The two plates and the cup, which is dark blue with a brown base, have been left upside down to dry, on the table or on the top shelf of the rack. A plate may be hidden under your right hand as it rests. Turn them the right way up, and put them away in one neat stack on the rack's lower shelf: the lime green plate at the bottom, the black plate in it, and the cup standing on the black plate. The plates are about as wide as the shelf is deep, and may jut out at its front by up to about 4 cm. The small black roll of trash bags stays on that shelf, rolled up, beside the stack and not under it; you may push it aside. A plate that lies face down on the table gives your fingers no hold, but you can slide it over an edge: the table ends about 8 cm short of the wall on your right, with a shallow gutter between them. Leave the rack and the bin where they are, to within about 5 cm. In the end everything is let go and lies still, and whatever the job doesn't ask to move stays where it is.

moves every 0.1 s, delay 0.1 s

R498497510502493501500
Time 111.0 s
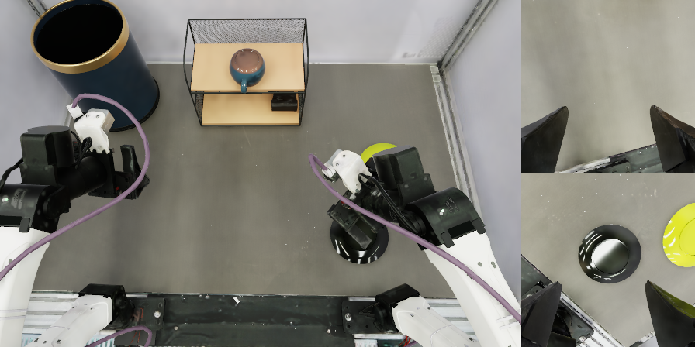C567 R548677304465585540564490576088 L429667321525571565597484481088

R496494520503486503500
R499496546505481504500
R502496569508479506500
R506507583509479507489
R507518588510479507489
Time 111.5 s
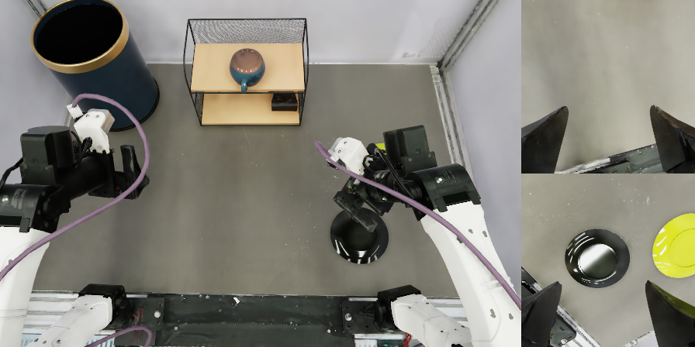C567 R552680315461586533557494582087 L429667321525571565597484481088

R508529582509479507480
R507531580509479507487
R507538577508480506480
R507544573507482506488
R507548566507485506488
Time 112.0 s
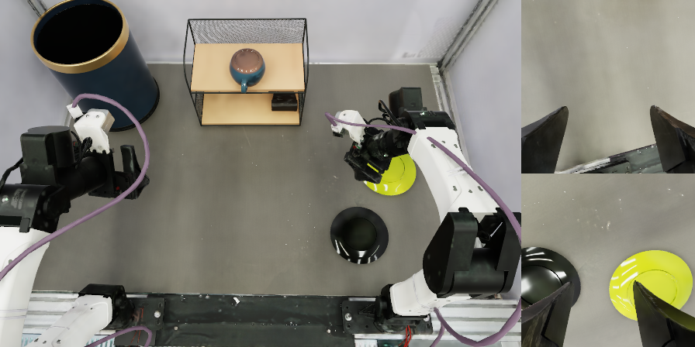C567 R557697339453586522543500590062 L429667321525571565597484481088

R507550560506488505495
R504539544505492505500
R501528530503496504500
R498509519504498504500
R497496516505499504500
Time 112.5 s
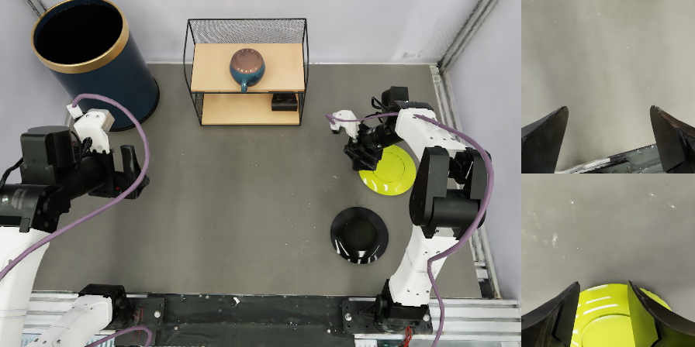C567 R562721354450586512533506594050 L429667321525571565597484481088

R497491515506499504500
R496490514506499504500
R496491512505499504500
R496492511505499504500
R497492510504499504500
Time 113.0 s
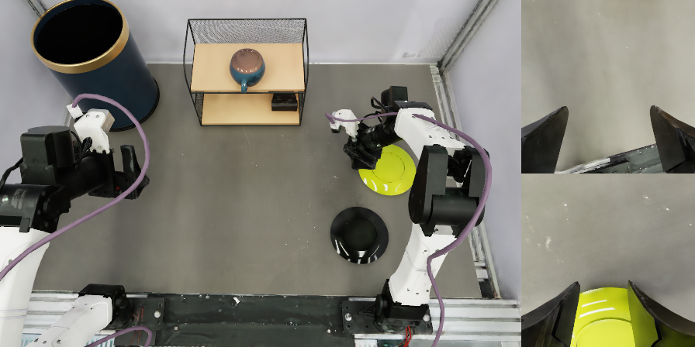C567 R561721356449585514533505594050 L429667321525571565597484481088

R498495507503499503500
R499497504
hold
R500502499
R500502498
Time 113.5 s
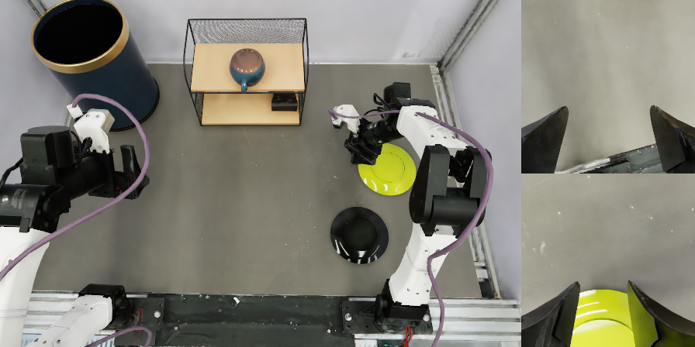C567 R561719359446582517532502595050 L429667321525571565597484481088

R500502498
R500502499
R500502499
R500502499
R500501499
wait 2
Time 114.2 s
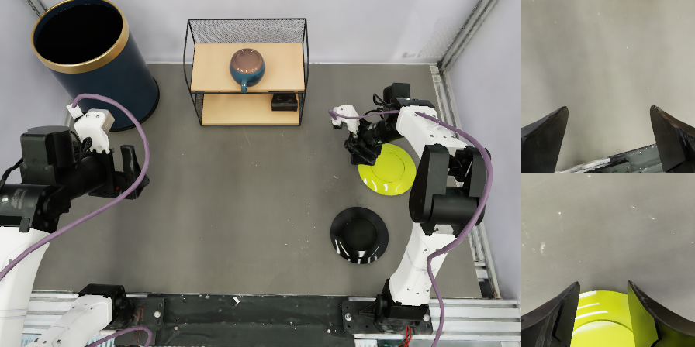C567 R561719358446583516532502595050 L429667321525571565597484481088

R501502500501500499500
R502506501502500499500
R503513500
R504521497
R504526492
R504527491498500499500
R505522491498499499500
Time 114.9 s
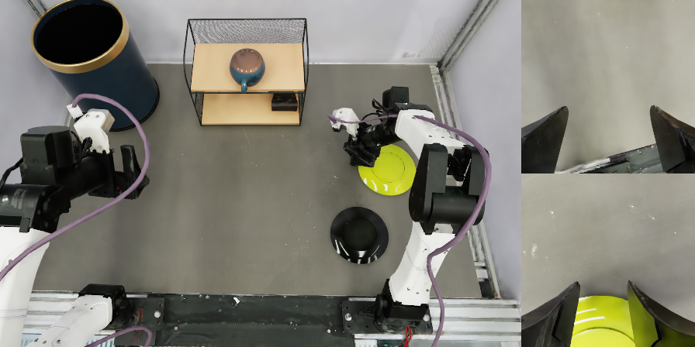C567 R561722359446582518532500595050 L429667321525571565597484481088

R506517491
R513517487497498499500
R520517483496498498500
R530517479495497496500
R538518474494498494500
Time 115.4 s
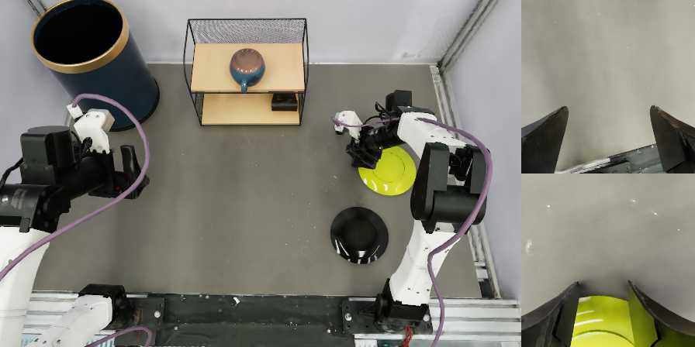C567 R563724359444581519531499595050 L429667321525571565597484481088

R543518470493498492500
R546518467492498491500
R548517465491498490500
R551519463490498489500
R553519462490498488500
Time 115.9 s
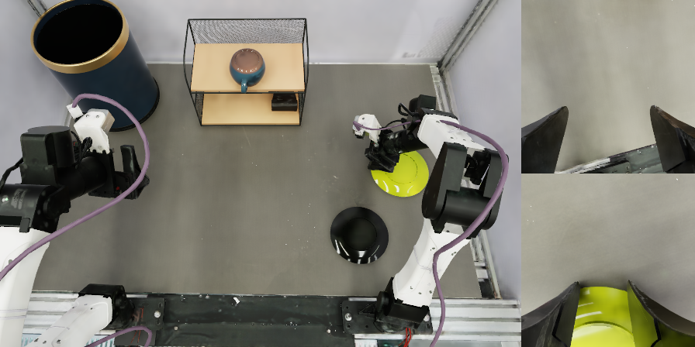C567 R574724356443579521531497595050 L429667321525571565597484481088

R554518462489497487500
R554520463489497486500
R555519463488497486500
R555518463488497486500
R563518460487497485500
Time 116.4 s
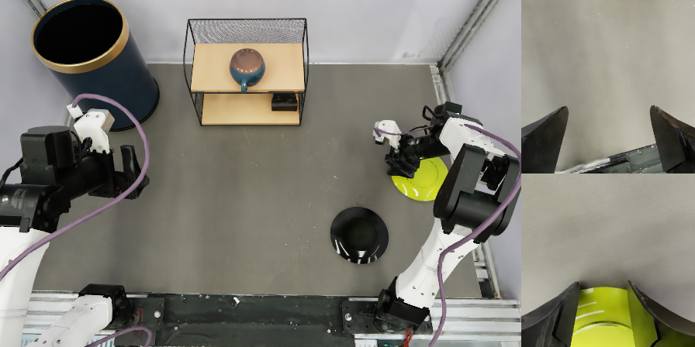C567 R587724352446581521531496595050 L429667321525571565597484481088

R562516461488498486500
R551516464488497488500
R536515469489496490500
R531514472489496491500
R527514473490497493500
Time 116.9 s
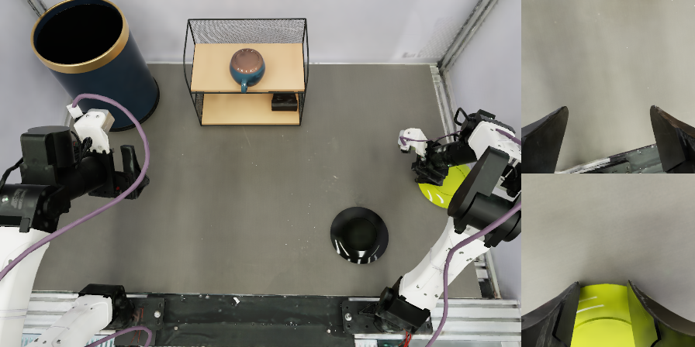C567 R604724347453586520532496595050 L429667321525571565597484481088

R526514475490498494500
R522512476490499495500
R519513477490500496500
R516513477490500496500
R515513478490500497500
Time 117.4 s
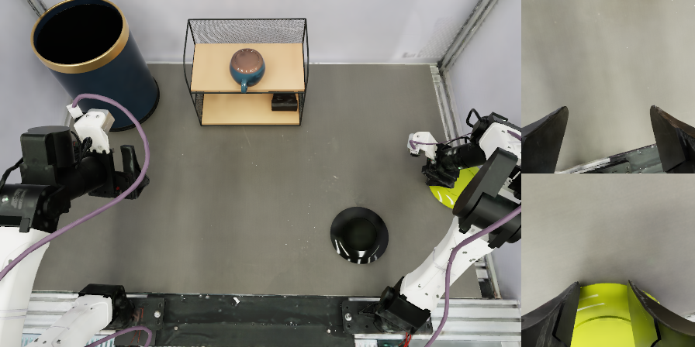C567 R611724345456588519530495595050 L429667321525571565597484481088

R515513478490501497500
R512513479490501498500
R514513479491502497500
R517513479491502497500
R517513479491502496500
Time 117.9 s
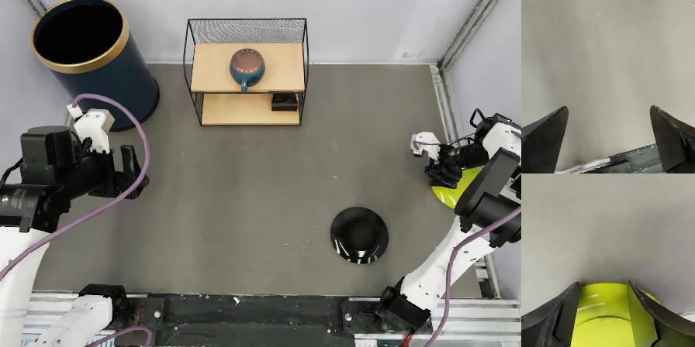C567 R612724344455587519530495595050 L429667321525571565597484481088

R516513479491502496500
R516513479490502495500
R516513479490502495500
R500500500500500500500
hold
hold
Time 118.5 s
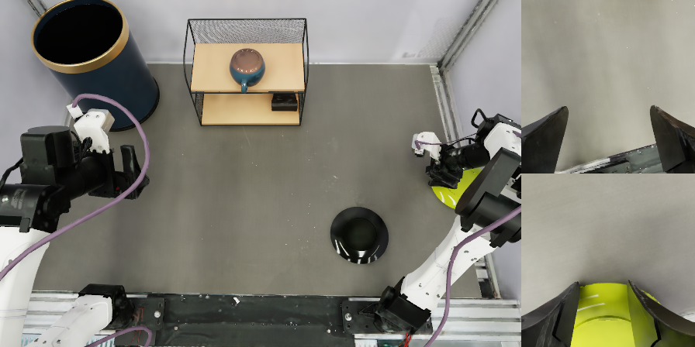C567 R612724344454586519530495595050 L429667321525571565597484481088

R501501497
R501501497
R501501497
R501501497
R501501497
R501501497
R501501497
R501501497
R501501497
R501501498
R501501498
R501501498
R501501498
R501501498
R501501498
R501501498
hold
R497498500499501500500
R493495501499502501500
R489489509501504501500
R485483516504506501500
R488476524513513502500
R493469529521519502500
R497459529530526501500
R502452532537531499500
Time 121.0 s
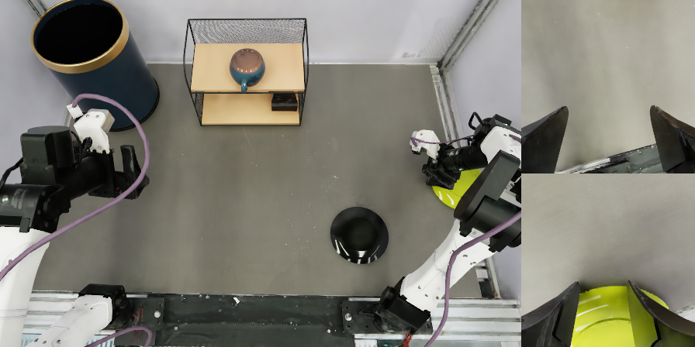C567 R611723345458586528542491590050 L429667321525572565597484481088

R506449526541535495500
R512447523542538491500
R516449515541540485500
R520449510539542480500
R521453501535544474495
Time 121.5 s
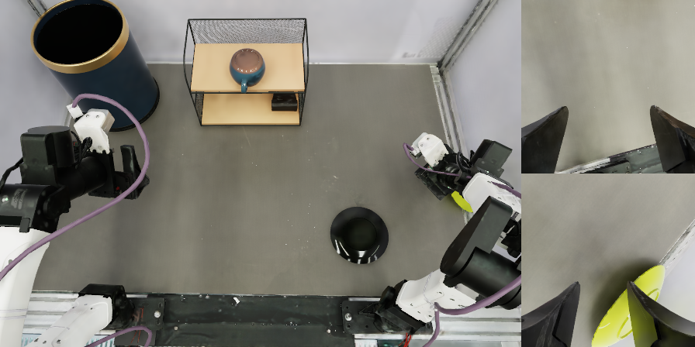C567 R611716341484576563570463562050 L429667321525572565597484481088

R520454496532546470500
R518457489526547467500
R518460482523549465500
R514467478516549464500
R510474474511549464500
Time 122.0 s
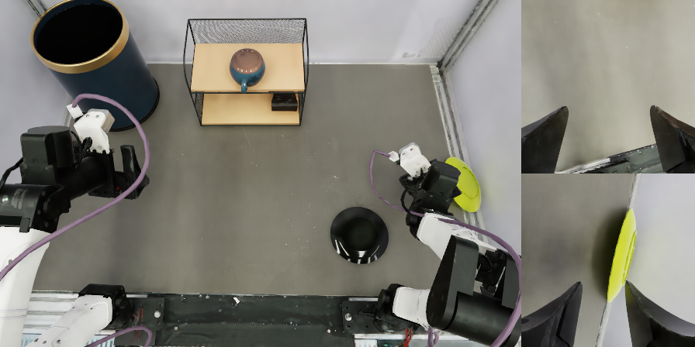C567 R612712332540558571568429519045 L429667321525572565597484481088

R506486480503545466500
R502494484498541468500
R502494500501530477500
R501495513505520484500
R501496513507510492500
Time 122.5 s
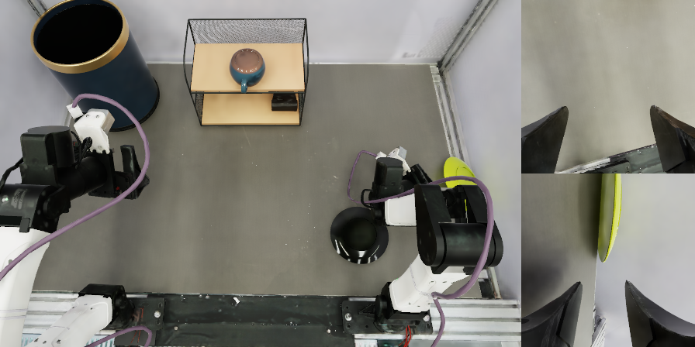C567 R613714325586536537537407505045 L429667321525572565597484481088

R499499512506504497500
R497497511507501499500
R497493513508500500500
R496493513509500500500
R496493514509500500500
R496493514509500500500
R496493514509500500500
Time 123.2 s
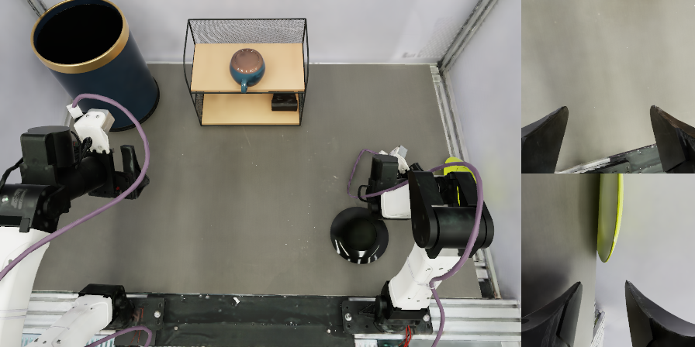C567 R614716325589533532533406505045 L429667321525572565597484481088

R497493512508500500500
R497495509506500499500
R498497504503500499500
R499499501
hold
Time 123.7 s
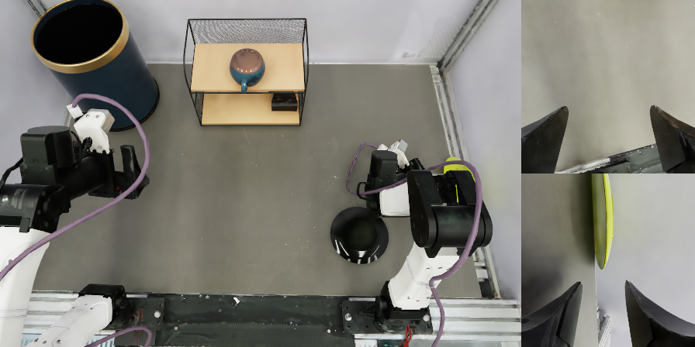C567 R613714328589531534533406498045 L429667321525572565597484481088

hold
hold
hold
R503500506500498500494
R506500512501497500494
R516501517500496500492
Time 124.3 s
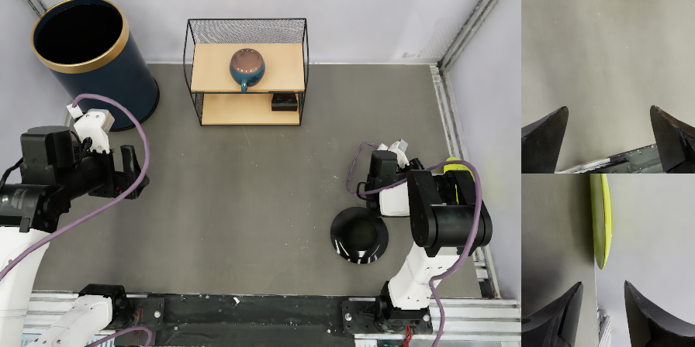C567 R613714329589530534532405497042 L429667321525572565597484481088

R524503520499496500495
R530505517498497501494
R529505515498497501500
R521504511498497502500
R515503509499497502500
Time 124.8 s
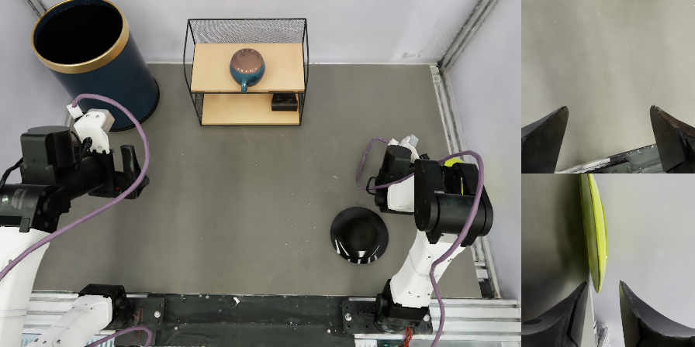C567 R621715333590529532531405496034 L429667321525572565597484481088

R508503506499497502500
R505503504498497502500
R503504503498496502478
R502504503498496502478
R502504502497497502473
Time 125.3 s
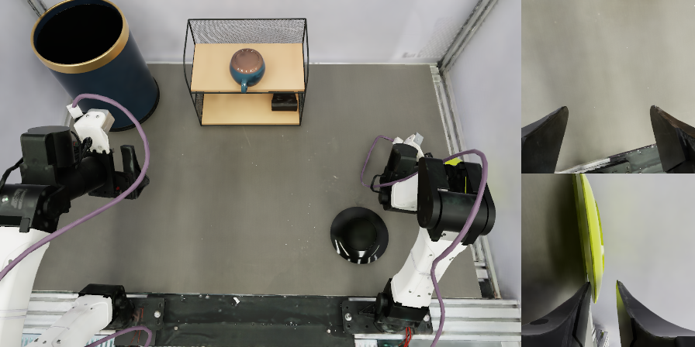C567 R624715333590529532532405496027 L429667321525572565597484481088

R502505500496497502487
R500501496494499502494
R498498491491500502495
R489485487490501502495
R481474482490502503495
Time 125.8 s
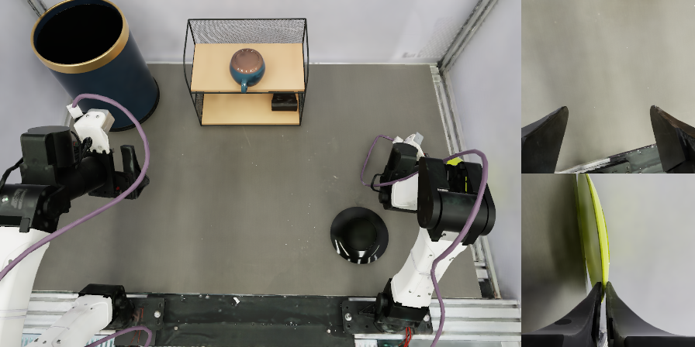C567 R624715333590529532532405497006 L429667321525572565597484481088

R462463485500500505495
R444458493511497507496
R427464501529492517497
R418473505543488526497
R414483503551488538498
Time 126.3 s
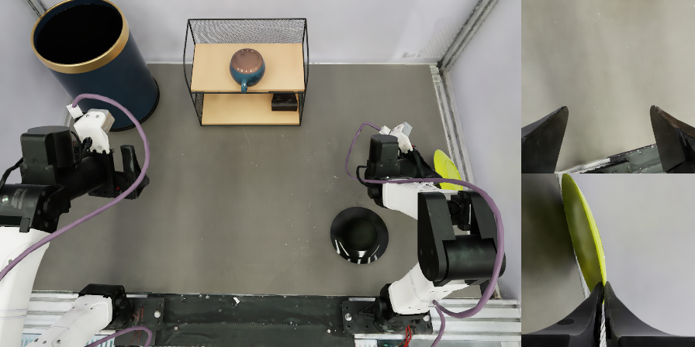C567 R606699333587529540538409483003 L429667321525572565597484481088

R410493502553487547498
R411499498547489554498
R412499497542491558498
R410498498536492564498
R407496500531492567498
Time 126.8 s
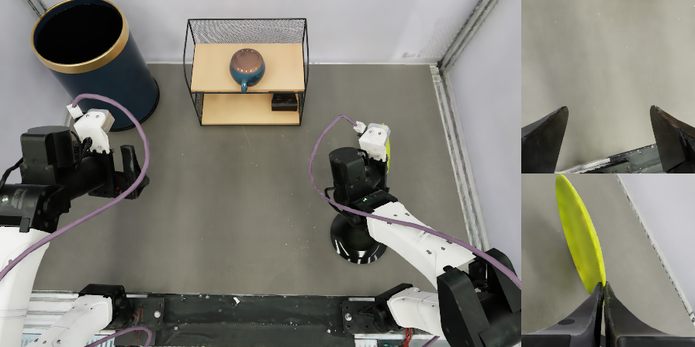C567 R571693336558533575581466452003 L429667321525572565597484481088

R405496501524492571498
R403493502519492573498
R402491502512493576498
R400487504508493578498
R400486507503496578498
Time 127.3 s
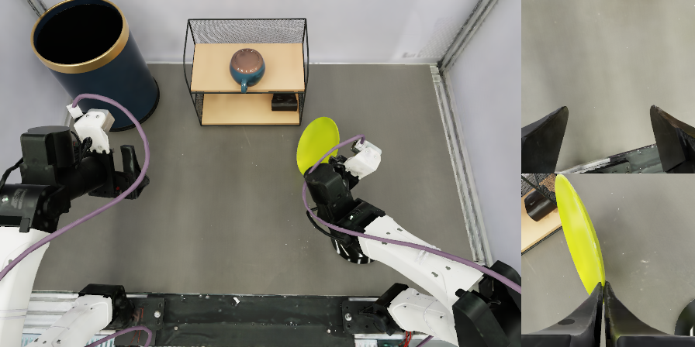C567 R536695336520543588581544460003 L429667321525572565597484481088

R401487510498497577498
R405489513495502571498
R408486518494507567498
R413489523497508551498
R418496525500507537498
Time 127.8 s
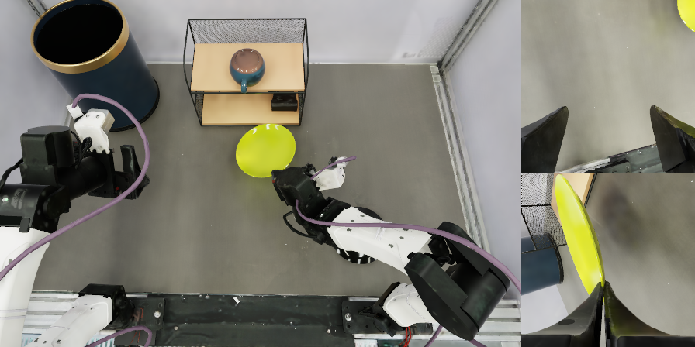C567 R508703337492554584537580453003 L429667321525572565597484481088

R438500521502502522498
R457502517503499512498
R478491513505499508498
R485481512506499508498
R488474512507500509498
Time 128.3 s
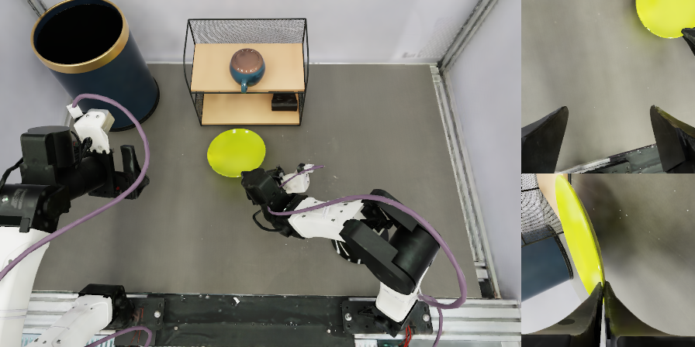C567 R488714341485557580519582445003 L429667321525572565597484481088

R488472511507500509498
R489473511507500509498
R490475510506500508498
R491477509506500508498
R493481507504500506498
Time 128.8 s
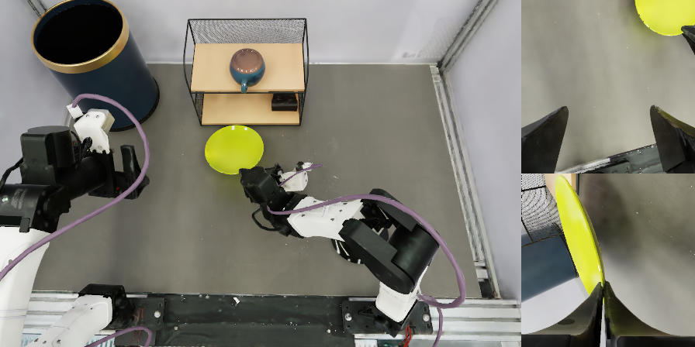C567 R487711343483555582517584448003 L429667321525572565597484481088

R496487504503499504498
R498492502
R499494500
R499496498
R499497498
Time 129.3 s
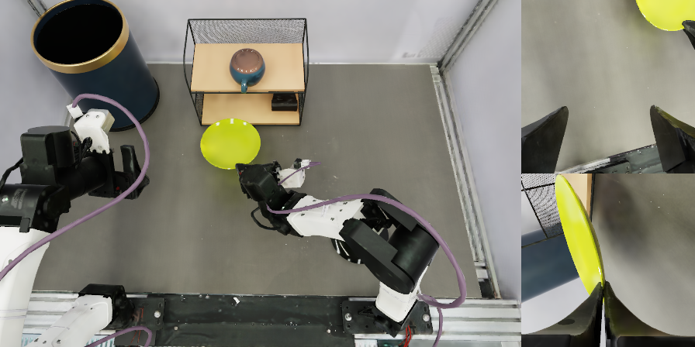C567 R485708345481551584513586451003 L429667321525572565597484481088

R500497498
R501498499
hold
R501502498
R501504498
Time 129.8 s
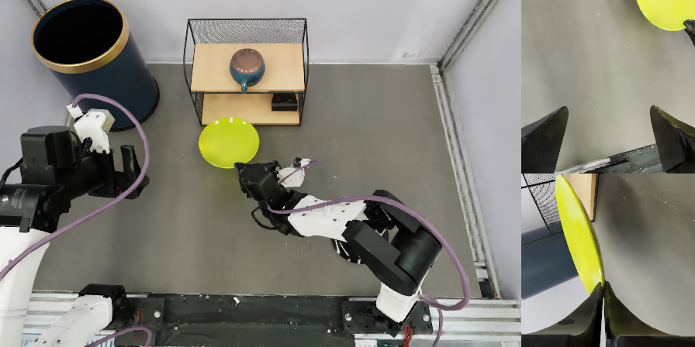C567 R484707344479550584512586451003 L429667321525572565597484481088

R502504498
R502504499
R502504499
R502504499
R501504498
R501504499
R502504499
R501505505
R500506510498499498498
R500507527498500497498
R500508543498502496498
R498510556499503496498
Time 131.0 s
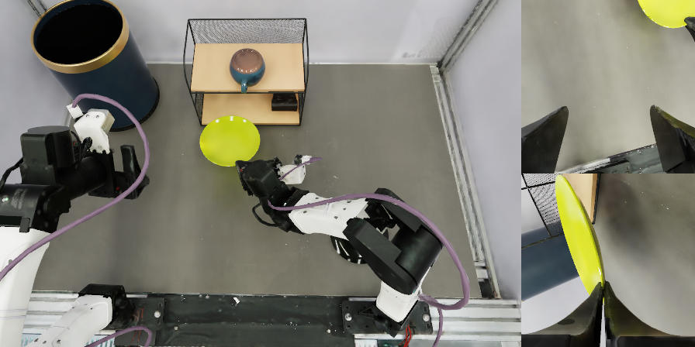C567 R485706348479551584513586451003 L429667321525572565597484481088

R499515559498503496498
R499519558498503496498
R499520558498503496498
R497525555499504497498
R497529551500504499498
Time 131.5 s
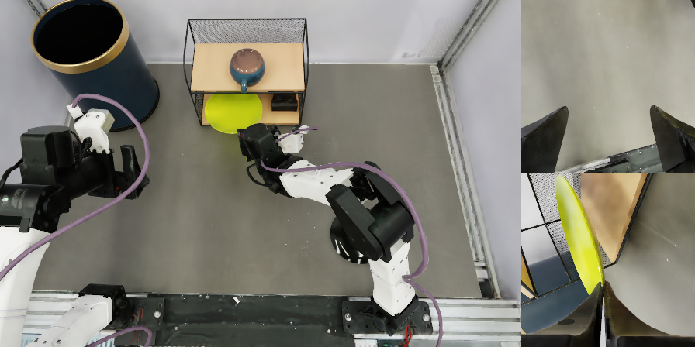C567 R486707372486549586511587452003 L429667321525572565597484481088

R497536536499503499498
R498540523
R498533511
R496521507500500500498
R495508507
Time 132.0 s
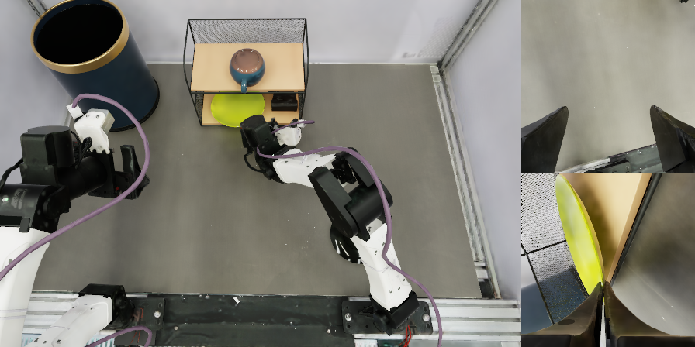C567 R487719382491552585512585449003 L429667321525572565597484481088

R495505507
R495505507
R495505507
R496505506501500501514
R496505506501500501513
R497505504501500501511
R500511500
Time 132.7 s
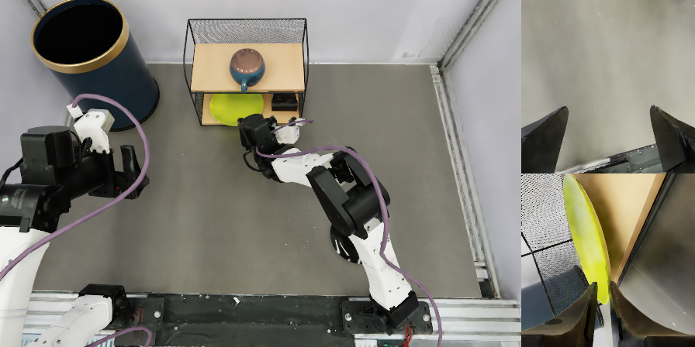C567 R485717384490549587510587452014 L429667321525572565597484481088

R502515496497500498500
R503514496496500497500
R503513496496500497500
R503512496496500498500
R503511496496500498500
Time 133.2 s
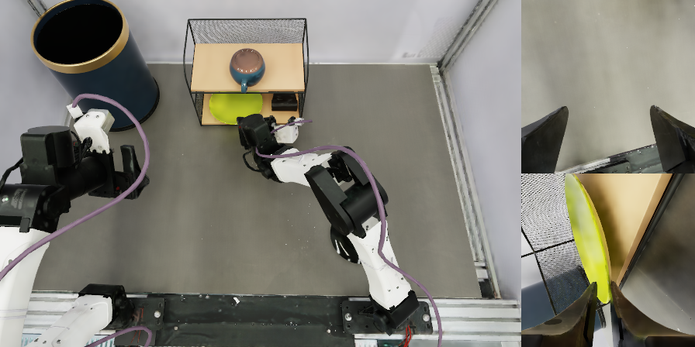C567 R485718384489548587509588453015 L429667321525572565597484481088

R503509496497500498500
R502507496497500498500
R502506497
R502504498
R501503498
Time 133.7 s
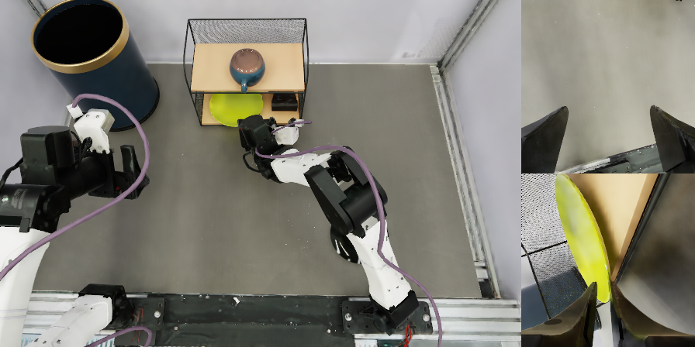C567 R485720384490550586511587451015 L429667321525572565597484481088

hold
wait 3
R501498495
R501496492
R500491479500494497500
R500487466499488495500
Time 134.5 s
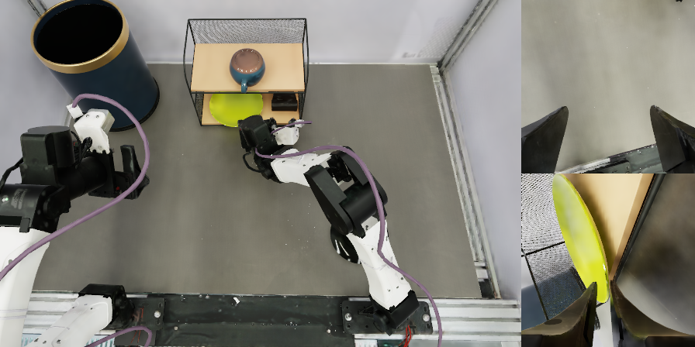C567 R486721383491551586511586450015 L429667321525572565597484481088

R503480450500471488500
R503474440501455482500
R512477433502442476500
R520477432505434474500
R531481434508432474500
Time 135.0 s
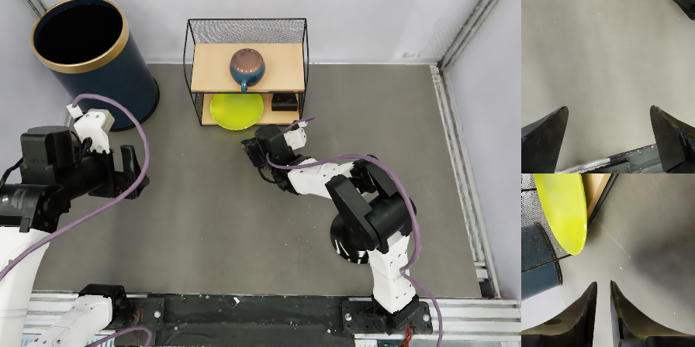C567 R488719366472558577538580454015 L429667321525572565597484481088

R535486431509431475500
R534492427511430476506
R535495424512430478506
R536497424514429480510
R538497425515429483506
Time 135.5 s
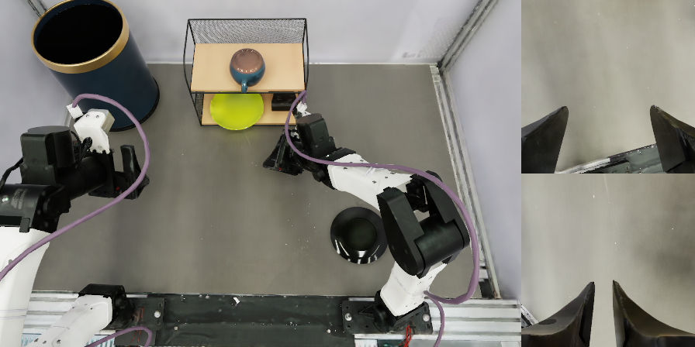C567 R504712346441566547578562510021 L429667321525572565597484481088

R539497427517429485510
R539496429519428488506
R537493433521428491510
R536490437522427494507
R534489440523426497511
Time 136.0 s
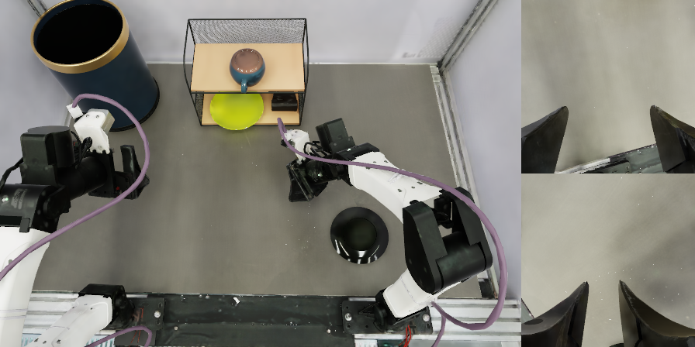C567 R519713325435575508555539574034 L429667321525572565597484481088

R534489443524425500507
R534492443524425502509
R534494443523424503505
R534501442521430503505
R535508440518435502500
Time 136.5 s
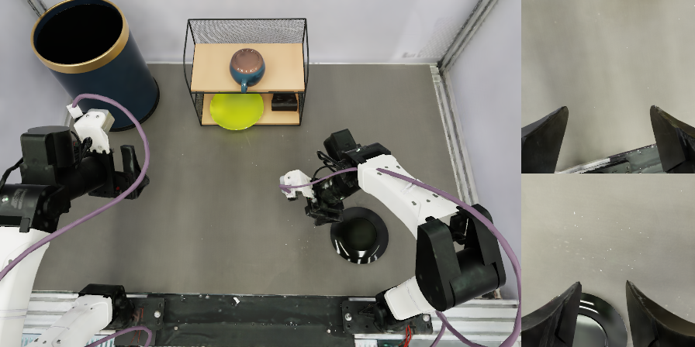C567 R529710310443580481482511598047 L429667321525572565597484481088

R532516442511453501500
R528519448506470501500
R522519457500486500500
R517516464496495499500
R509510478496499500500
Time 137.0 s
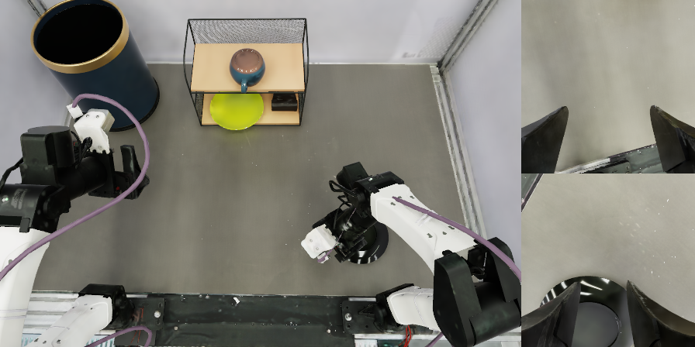C567 R539716293455583468442500581049 L429667321525572565597484481088

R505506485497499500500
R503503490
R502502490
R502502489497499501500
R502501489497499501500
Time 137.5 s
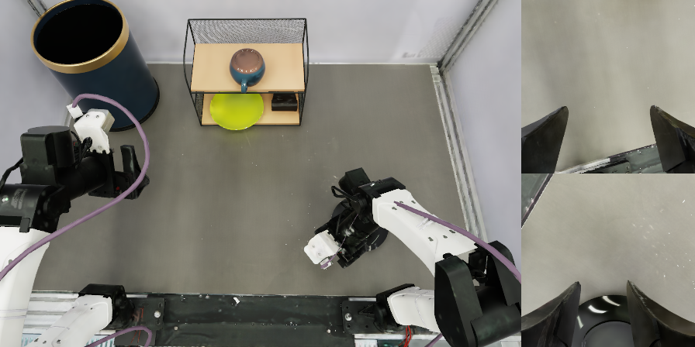C567 R540717291456583467441500581049 L429667321525572565597484481088

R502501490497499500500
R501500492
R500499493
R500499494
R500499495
